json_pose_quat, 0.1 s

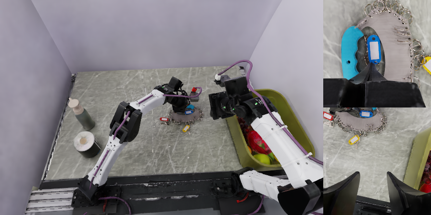R 266 -228 234, 63 15 -77, 22 -98 -1, 45. L 420 -126 21, 4 -69 -72, -100 -5 -1, 0. Camera -141 19 881, 57 -2 -82, -6 -100 -2
{"right": {"position": [0.266, -0.228, 0.234], "rotation": [0.042, -0.934, -0.101, -0.340], "gripper": 0.045}, "left": {"position": [0.420, -0.126, 0.021], "rotation": [0.255, 0.670, -0.642, 0.273], "gripper": 0.000}}

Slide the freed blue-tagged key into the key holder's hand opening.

{"right": {"position": [0.267, -0.228, 0.234], "gripper": 0.046}, "left": {"position": [0.418, -0.113, 0.032], "rotation": [0.247, 0.681, -0.641, 0.254]}}
